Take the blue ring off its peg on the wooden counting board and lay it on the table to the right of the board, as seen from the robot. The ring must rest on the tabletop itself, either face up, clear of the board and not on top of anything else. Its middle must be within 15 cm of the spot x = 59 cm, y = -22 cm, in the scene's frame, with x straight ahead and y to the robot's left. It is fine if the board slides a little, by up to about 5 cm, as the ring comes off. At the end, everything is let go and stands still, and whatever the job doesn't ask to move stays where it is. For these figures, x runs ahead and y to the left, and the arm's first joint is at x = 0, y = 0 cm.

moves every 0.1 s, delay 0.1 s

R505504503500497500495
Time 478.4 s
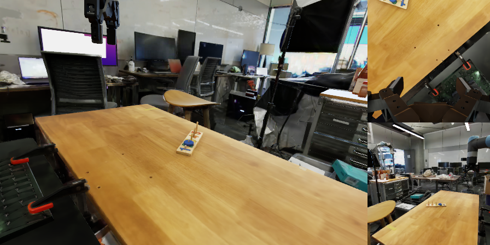C519 R457498376498600501500501400085

R509507507500494500495
R523519516500487500491
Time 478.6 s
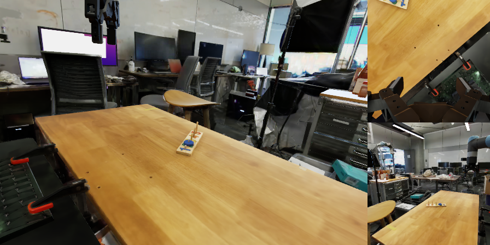C519 R457498377498600501500501400085

R535529525500481500491
R550541535500473499490
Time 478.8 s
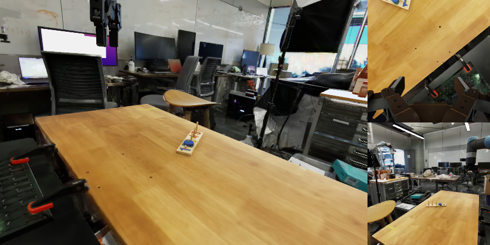C519 R460500378498600501505501400080

R561551543500466499491
R568558549500460499490
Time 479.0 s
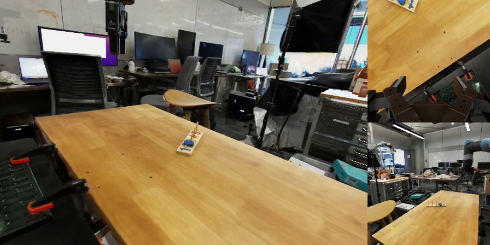C519 R465504382498600501515501401076

R572563552500455499490
R574567553500451499490
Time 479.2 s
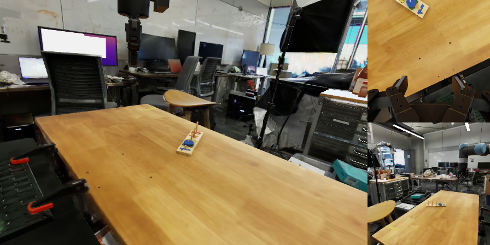C519 R473510387498600501530501405071

R574569553500449499491
R573572552500449499492
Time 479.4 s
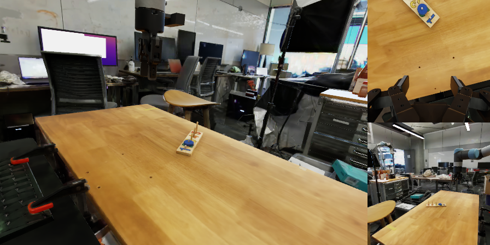C519 R482518394499600501549501413067

R572574552500450499494
R569578550500453499500
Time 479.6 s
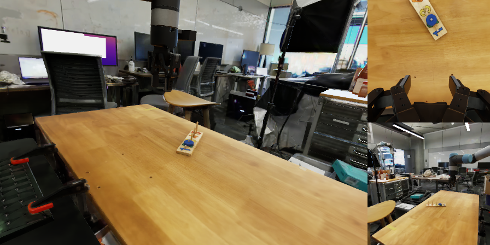C519 R491526400499600501566501425062

R567581548500456499500
R558581542500462499500
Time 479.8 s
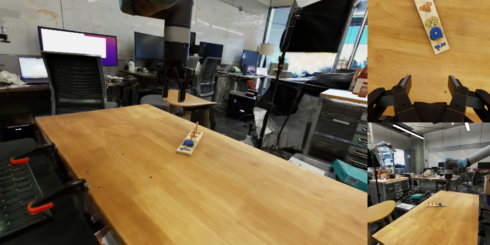C519 R500535406500600501580501440060

R550580536500467500500
R535567526499476500500
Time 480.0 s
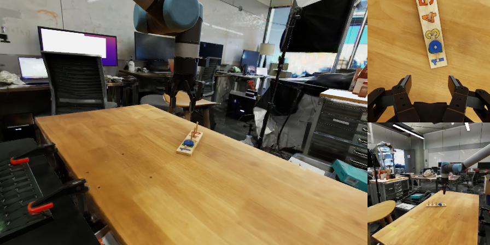C519 R508545411500600501589500454060

R523555517499483500500
R512537510499490500500
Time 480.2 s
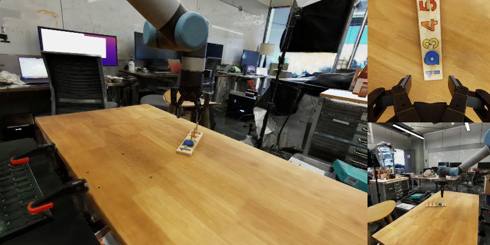C519 R513553415500600501593500464060

R506523505500495500500
R502513502
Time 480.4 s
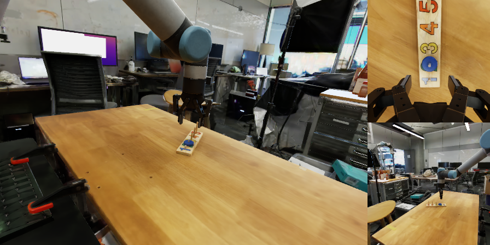C519 R515558416500600500595500469060

R500507501
R499505500
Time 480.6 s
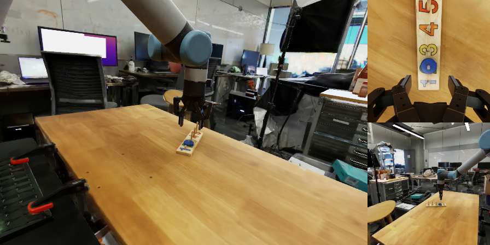C519 R515560417500600500595500470060

R499504500
R498503500
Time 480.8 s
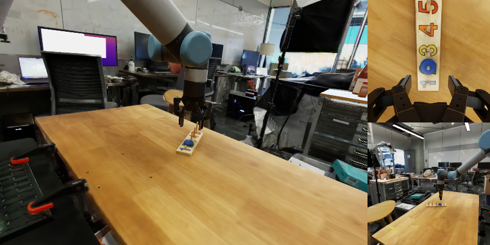C519 R515560417501600501595500470060

R498502499
R499501499
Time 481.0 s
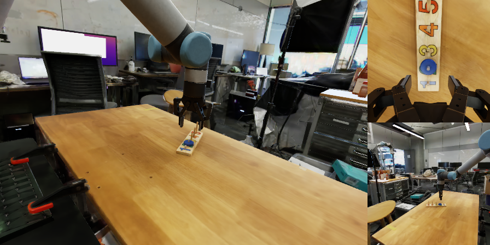C519 R515560417500600501595500470060

R499501500
hold
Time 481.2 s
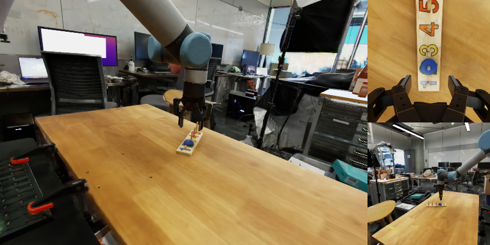C519 R515561417500600501596500470060

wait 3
R500505502
R500510505
R500522506500499500500
R501532506
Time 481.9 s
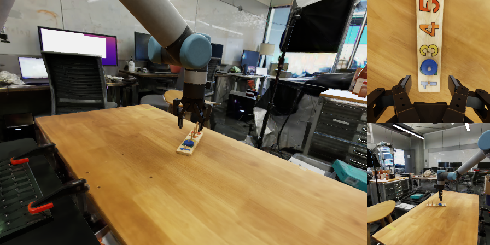C519 R515562417500600500596500470060

R501535505
R501536503
